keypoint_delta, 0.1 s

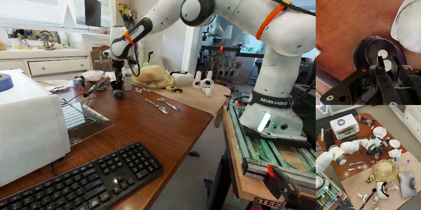R -245 306 997, -9 97 24, 43 25 -87, 18. Camera 356, 3 42 91, 100 -8 0

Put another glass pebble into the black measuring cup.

R494507506500502487484494519
